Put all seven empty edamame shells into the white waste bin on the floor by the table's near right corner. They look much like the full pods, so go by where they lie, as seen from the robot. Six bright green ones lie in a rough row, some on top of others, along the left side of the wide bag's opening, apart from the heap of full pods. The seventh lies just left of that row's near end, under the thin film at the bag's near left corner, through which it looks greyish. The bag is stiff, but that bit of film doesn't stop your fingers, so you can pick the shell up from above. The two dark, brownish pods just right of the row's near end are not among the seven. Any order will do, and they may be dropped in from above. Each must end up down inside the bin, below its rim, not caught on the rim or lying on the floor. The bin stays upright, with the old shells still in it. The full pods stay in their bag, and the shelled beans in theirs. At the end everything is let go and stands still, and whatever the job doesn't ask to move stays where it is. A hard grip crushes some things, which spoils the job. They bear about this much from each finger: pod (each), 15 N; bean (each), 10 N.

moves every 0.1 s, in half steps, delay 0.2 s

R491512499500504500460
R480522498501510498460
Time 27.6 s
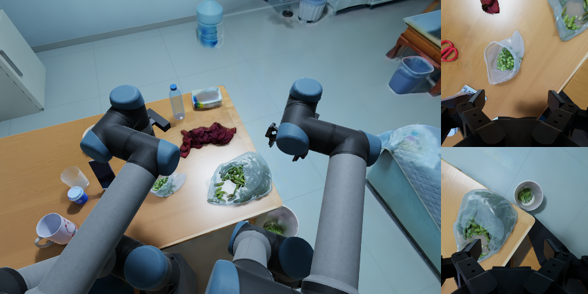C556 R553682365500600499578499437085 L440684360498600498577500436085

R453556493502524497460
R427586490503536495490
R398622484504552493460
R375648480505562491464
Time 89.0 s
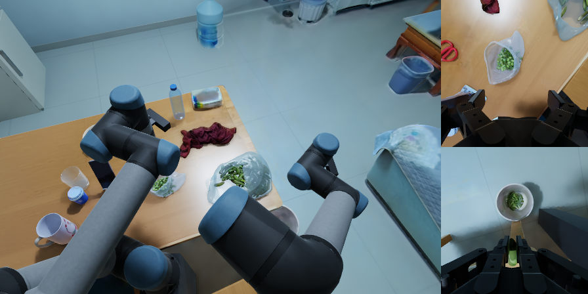C556 R584732359500600500504500400011 L440684360498600498577500436085

R528502500
R513502501
R506502501
hold
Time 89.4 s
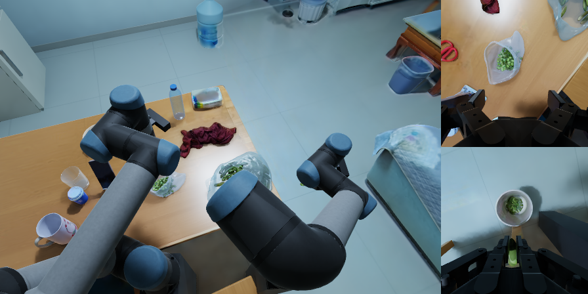C556 R591732359500600500501500400011 L440684360498600498577500436085

hold
hold
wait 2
R500498500500500500513
R498496499500500500513
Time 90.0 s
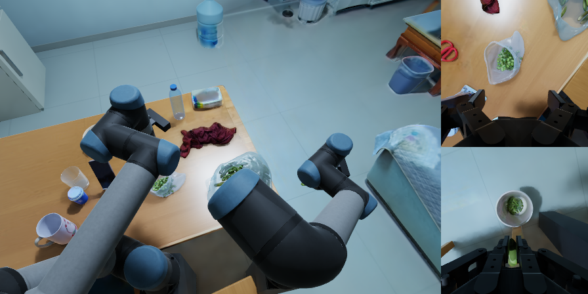C556 R592732359500600500501500400011 L440684360498600498577500436085

R482496499500502500513
R467496501501504498513
R419498503504510498500
R376502506505516499500
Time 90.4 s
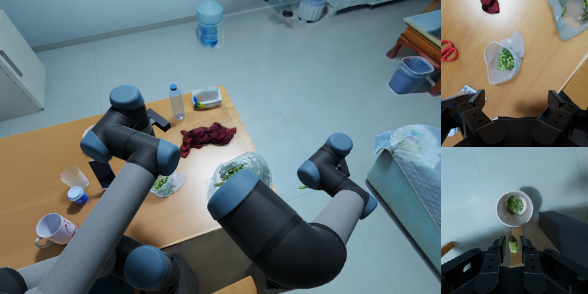C556 R592732359500600500501500400023 L440684360498600498577500436085

R328504508510522499500
R292506510513526498500
R271506511513530498500
R257506510514532499500
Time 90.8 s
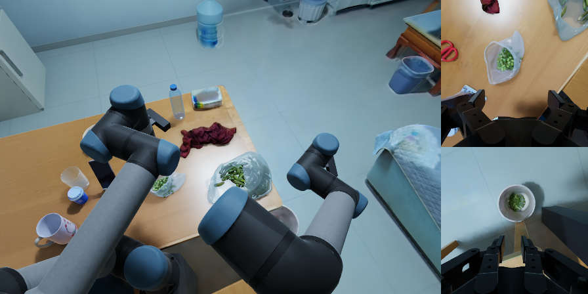C556 R579732360501600503495503400024 L440684360498600498577500436085

R251506509514532499500
R248506507515532497500
R248510507515534497500
R248516507516538496500
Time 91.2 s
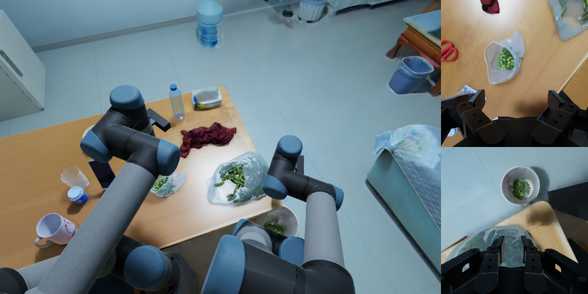C556 R551732363503600508482509402024 L440684360498600498577500436085

R264532507515532497500
R278548506513526498500
R323554505510518499500
R364554503505512499500
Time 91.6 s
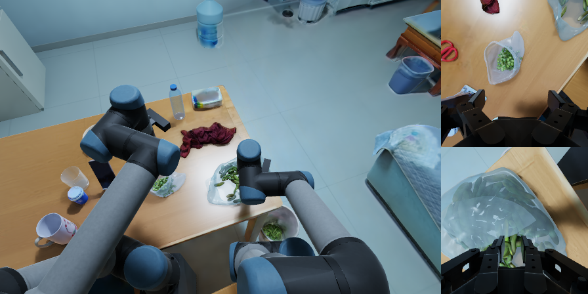C556 R522734364506599514469515406024 L440684360498600498577500436085

R411540501503508499500
R449526500
R473514498
R487506499
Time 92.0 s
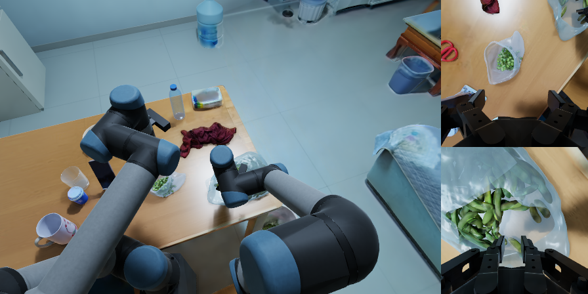C556 R504740365507598516463518409024 L440684360498600498577500436085

R494502499
hold
hold
hold
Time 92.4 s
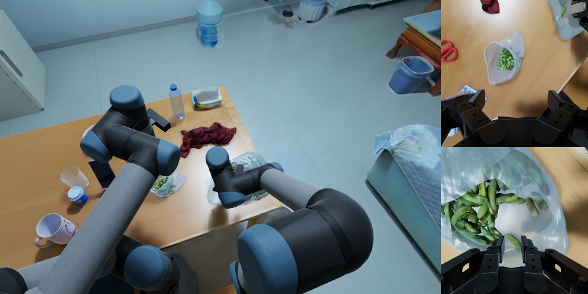C556 R501741365507598516462518409024 L440684360498600498577500436085

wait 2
R502506501
R502512501
R502524504
R504534505
R504538505
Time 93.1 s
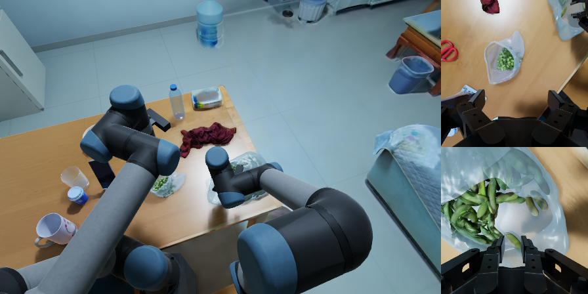C556 R501742365507598517462518409024 L440684360498600498577500436085

R506542506
R507546504
R507542504
R505538503
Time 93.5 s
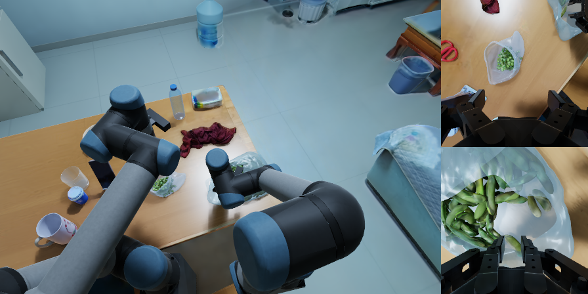C556 R501746366507598517462518409024 L440684360498600498577500436085

R505534503
R504524500
R503516499
R502510497495502501500
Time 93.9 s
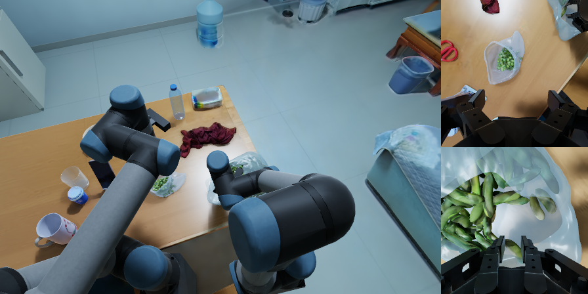C556 R502750366507598517462518409024 L440684360498600498577500436085

R501508494490504506500
R500506493484508507500
R500506493482510508500
R499502490483516509500
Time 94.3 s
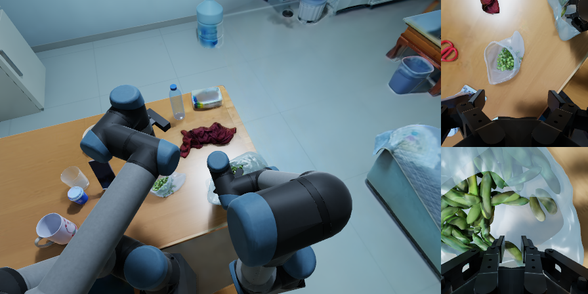C556 R502752366507599515461517409024 L440684360498600498577500436085

R499500486486520508500
R499500483489524507500
R500498481489528507500
R499498478492532505500
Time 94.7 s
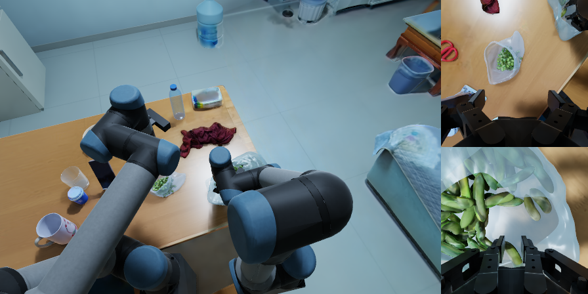C556 R502752365504600508456509411024 L440684360498600498577500436085

R501498475494536503500
R502498473496538502500
R503500472496538502500
R502500473496530502500
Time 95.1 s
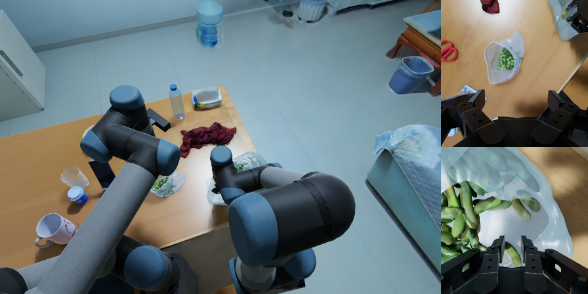C556 R502752363503600504445505417024 L440684360498600498577500436085

R501500479499522502500
R502500485499512502500
R503496490500506500500
R503492495
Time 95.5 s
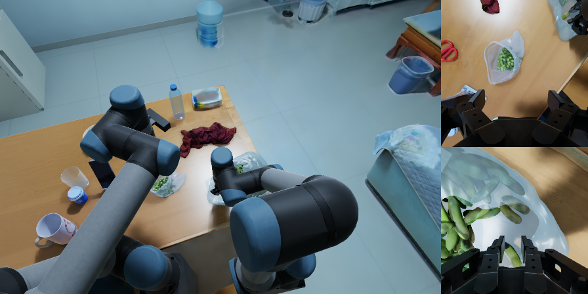C556 R502752360503600503434504425024 L440684360498600498577500436085

R503490499499494502500
R502488501497486501500
R499484506496470502500
R498480511496458502500
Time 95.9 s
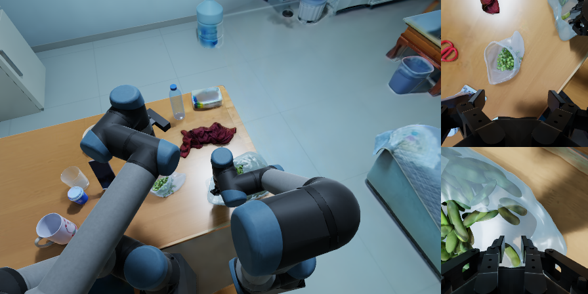C556 R502751360503600503433504425024 L440684360498600498577500436085

R497476512496448502500
R498474515496442502500
R496476514496446502500
R497478512496452502500
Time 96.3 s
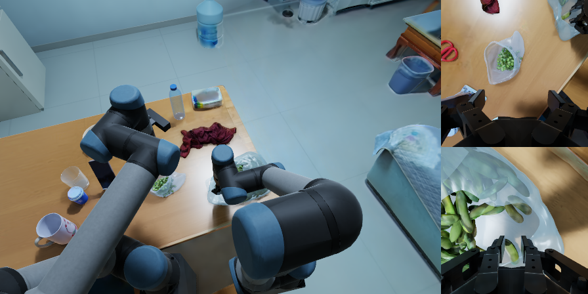C556 R502749361502600502446502416024 L440684360498600498577500436085

R498484511496466502500
R499490506499478502500
R500494504499488502500
R501496503
